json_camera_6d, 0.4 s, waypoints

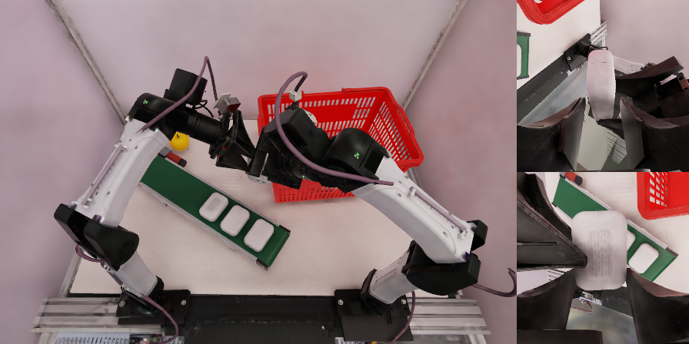R 11 0 625, -39 -11 91, 87 27 40, 60. L -16 -33 642, 86 28 42, 50 -47 -72, 41. Camera 872, -2 -56 -83
{"right": {"position": [0.011, 0.000, 0.625], "rotation": [0.292, -0.956, 0.004, 0.874, 0.269, 0.404], "gripper": 0.060}, "left": {"position": [-0.016, -0.033, 0.642], "rotation": [0.007, -0.836, 0.549, 0.503, -0.472, -0.724], "gripper": 0.041}}

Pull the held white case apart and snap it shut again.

{"right": {"position": [0.010, 0.000, 0.625], "rotation": [0.291, -0.957, 0.006, 0.874, 0.269, 0.405], "gripper": 0.019}, "left": {"position": [-0.013, -0.038, 0.648], "rotation": [-0.024, -0.832, 0.554, 0.519, -0.484, -0.704], "gripper": 0.036}}
